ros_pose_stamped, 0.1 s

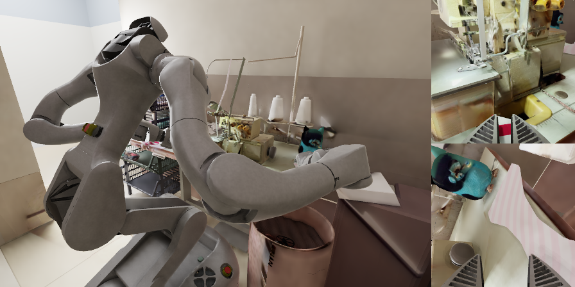R 396 -399 63, 73 45 -50, -28 -48 -83, 56. L 320 22 55, 82 -37 -44, -41 -91 1, 15. Camera -385 -627 443, 72 61 -34, 65 -76 0
right_pose: {position: {x: 0.3960, y: -0.3987, z: 0.0629}, orientation: {x: -0.807, y: 0.319, z: -0.297, w: 0.399}}
right_gripper: {position: 0.0556}
left_pose: {position: {x: 0.3204, y: 0.0221, z: 0.0549}, orientation: {x: 0.831, y: -0.177, z: 0.515, w: 0.114}}
left_gripper: {position: 0.0148}

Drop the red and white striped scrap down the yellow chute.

right_pose: {position: {x: 0.4013, y: -0.4149, z: 0.0554}, orientation: {x: -0.795, y: 0.344, z: -0.266, w: 0.423}}
right_gripper: {position: 0.0488}
left_pose: {position: {x: 0.3336, y: 0.0029, z: 0.0524}, orientation: {x: 0.831, y: -0.186, z: 0.512, w: 0.116}}
left_gripper: {position: 0.0115}
